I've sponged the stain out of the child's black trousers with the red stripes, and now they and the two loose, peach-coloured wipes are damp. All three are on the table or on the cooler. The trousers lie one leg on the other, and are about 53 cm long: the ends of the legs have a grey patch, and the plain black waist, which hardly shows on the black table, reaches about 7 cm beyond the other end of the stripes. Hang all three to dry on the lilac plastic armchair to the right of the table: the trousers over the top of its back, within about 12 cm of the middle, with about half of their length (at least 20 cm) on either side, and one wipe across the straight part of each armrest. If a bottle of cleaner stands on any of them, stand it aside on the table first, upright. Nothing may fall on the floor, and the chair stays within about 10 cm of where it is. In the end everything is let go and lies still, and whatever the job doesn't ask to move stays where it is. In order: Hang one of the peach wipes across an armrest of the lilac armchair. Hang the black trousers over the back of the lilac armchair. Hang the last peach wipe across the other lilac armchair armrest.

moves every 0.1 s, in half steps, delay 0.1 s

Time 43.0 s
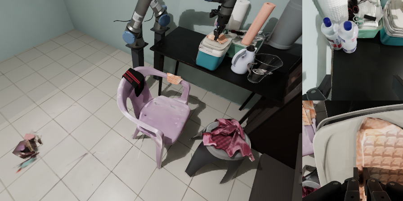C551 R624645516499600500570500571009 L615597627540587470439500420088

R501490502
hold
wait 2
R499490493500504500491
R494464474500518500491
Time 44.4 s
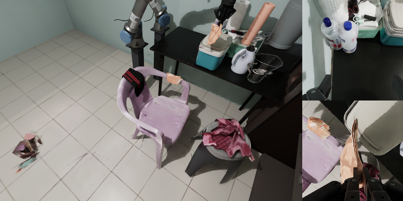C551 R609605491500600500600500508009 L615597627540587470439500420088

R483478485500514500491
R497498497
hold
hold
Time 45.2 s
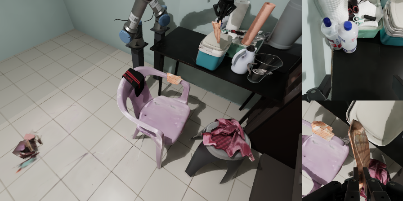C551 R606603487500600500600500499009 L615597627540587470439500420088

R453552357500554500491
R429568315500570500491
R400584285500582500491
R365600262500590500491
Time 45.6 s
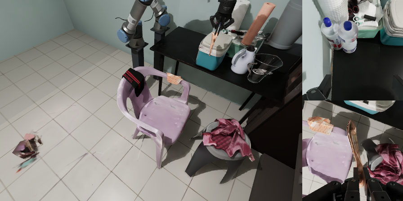C551 R594615456500600500591500459009 L615597627540587470439500420088

R329612252500598500491
R381574339502564499491
R360580344502568499491
R320596330500578500491
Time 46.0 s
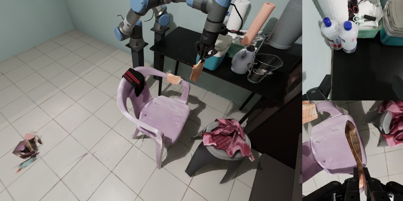C551 R571629423500600500563500422009 L615597627540587470439500420088

R335586351500570500491
R326584369500566500491
R292596368500574500491
R314584386500566500491
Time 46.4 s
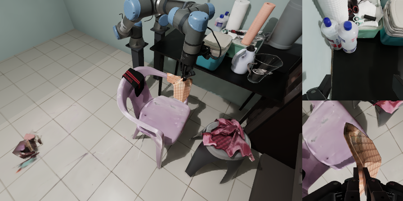C551 R533648393500600500517500401009 L615597627540587470439500420088

R320580409500560500491
R304584417500562500491
R325574428500554500491
R349566450500546500491
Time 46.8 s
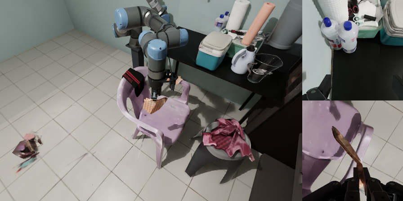C551 R499663377500600500478500403009 L615597627540587470439500420088

R356562460500544500491
R332570459500550500491
R397542478500530500491
R454520491500512500491
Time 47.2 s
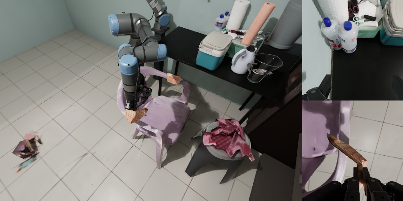C551 R475672371500600500455500411009 L615597627540587470439500420088

R487508497
hold
hold
hold
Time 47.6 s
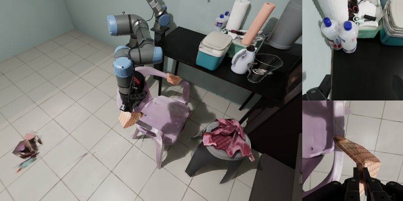C551 R474673371500600500453500411009 L615597627540587470439500420088

hold
R506544495
R517636489
R526716494
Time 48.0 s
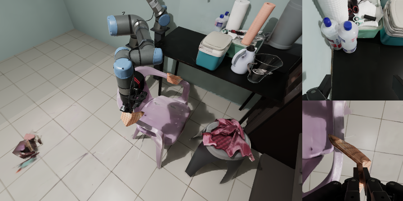C551 R475681370500600500454500411009 L615597627540587470439500420088

R524702504
R513606507
R505528503
hold
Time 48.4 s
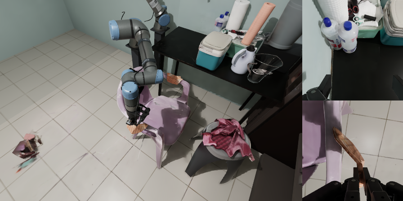C551 R478706370500600500454500411009 L615597627540587470439500420088

hold
hold
hold
hold
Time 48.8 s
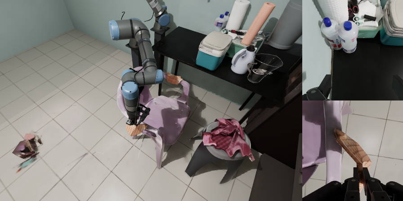C551 R478706371500600500454500411009 L615597627540587470439500420088

hold
hold
hold
hold
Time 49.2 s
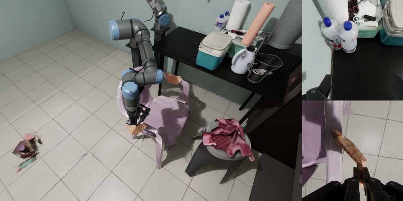C551 R478707371500600500454500411009 L615597627540587470439500420088

hold
R506500511
R511500520
R516498526
R516496526
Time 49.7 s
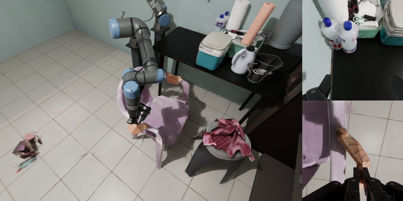C551 R479707374500600500454500411009 L615597627540587470439500420088

R516498526
R516500526
R515502524
R516502526498500501491
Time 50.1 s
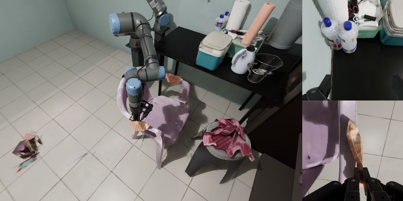C551 R482707378500600500454500411009 L615597627540587470439500420088

R515504524493500504491
R515504524488500507491
R513506523485500507491
R516506523485500507491
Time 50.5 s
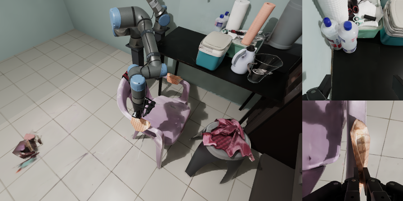C551 R485708383497600496454495412009 L615597627540587470439500420088

R516510523485500507491
R515510521486500509491
R512512521486500509491
R512514521486500509491
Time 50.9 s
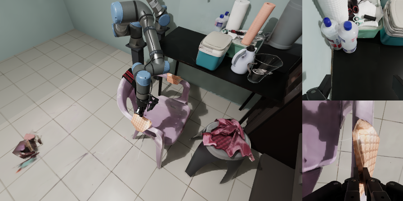C551 R488710388491599486454484413009 L615597627540587470439500420088

R511518520482500510491
R510518515480500511491
R509522514478500511491
R509522511479500512491
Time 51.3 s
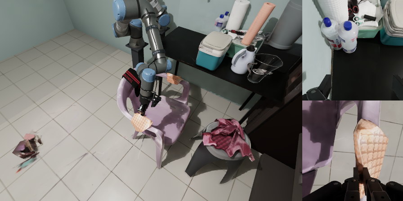C551 R489713391486596476456472415009 L615597627540587470439500420088

R509524511479500512491
R508524509480500511491
R504518507487500506491
R502520506488500507491
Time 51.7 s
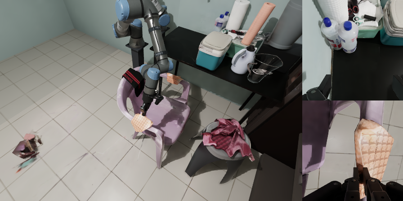C551 R491718393479591463458458420009 L615597627540587470439500420088

R501522504486500509491
R504522505486500509491
R501520502486500509491
R500520500486500509491
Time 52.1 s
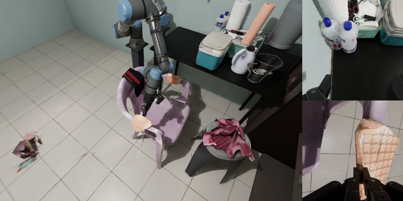C551 R491720394475586456460449423009 L615597627540587470439500420088

R498522501486500509491
R498516501491500505491
R500514500491500505491
R499514498491500505491
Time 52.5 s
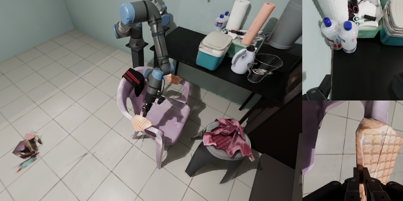C551 R491723394471582450462442428009 L615597627540587470439500420088

R499516498489500506491
R499516498489500506491
R499514498492500506491
R499512498495500504491
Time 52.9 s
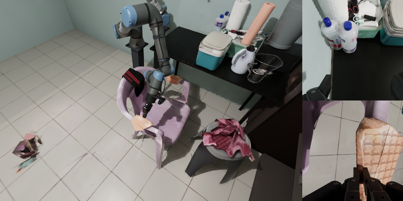C551 R491725393468577444465436432009 L615597627540587470439500420088

R497510497497500503491
R499510496496500501491
R497510497495500504491
R499508498
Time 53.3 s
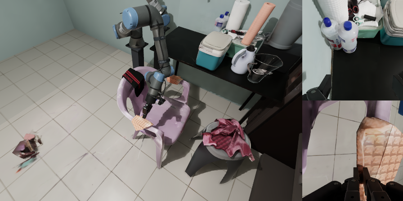C551 R490727393467575443465434433009 L615597627540587470439500420088

R499508498497500503491
R500506497
R499506496496500501491
R499506496
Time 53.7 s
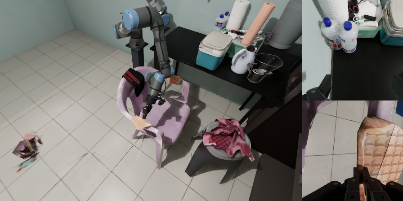C551 R490728393466574442466433434009 L615597627540587470439500420088

R497506497
R499508498498500501491
R499506496497500503491
R499508496
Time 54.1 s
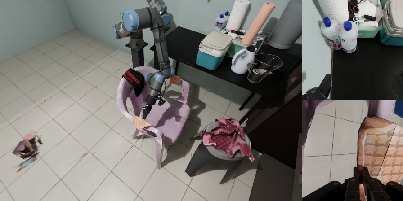C551 R490729392466573440467431436009 L615597627540587470439500420088

R499506496497500503491
R497506497
R497506497497500503491
R500504497
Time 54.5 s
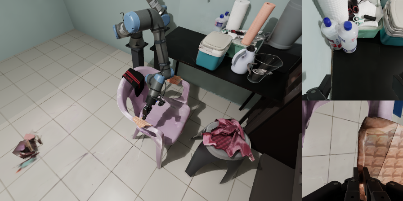C551 R490729392465571440467430437009 L615597627540587470439500420088

hold
hold
hold
hold
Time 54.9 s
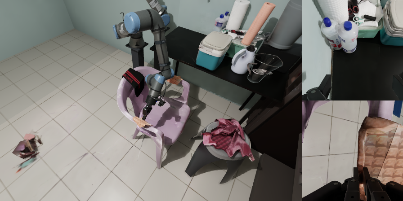C551 R490730392464571439468429437009 L615597627540587470439500420088

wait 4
R500496500
R500492500
R500488500
R500486500
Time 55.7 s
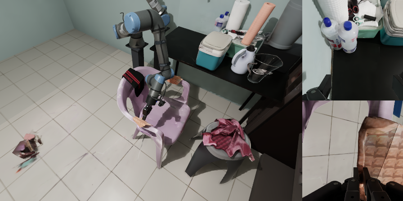C551 R490729392464571439468429437009 L615597627540587470439500420088

R498486501
R498486501
R498490501
R500494500
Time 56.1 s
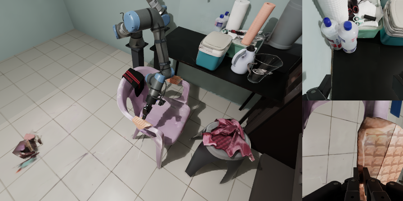C551 R490727392464571439468429437009 L615597627540587470439500420088

hold
hold
hold
hold
hold
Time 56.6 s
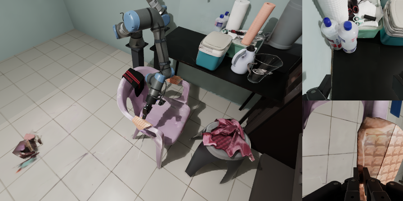C551 R490727392464571439468429437009 L615597627540587470439500420088

hold
hold
hold
hold
R500500500500500500521
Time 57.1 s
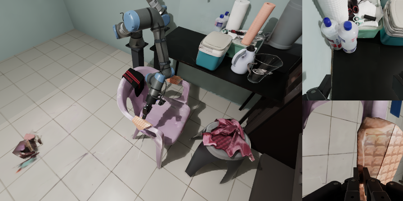C551 R490727392464571439468429437009 L615597627540587470439500420088

R500500500500500500521
R500500500500500500521
R500500500500500500511
hold
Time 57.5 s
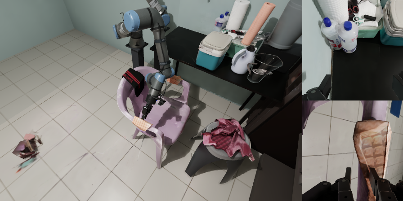C551 R490727392464571439468429437030 L615597627540587470439500420088

hold
hold
hold
hold
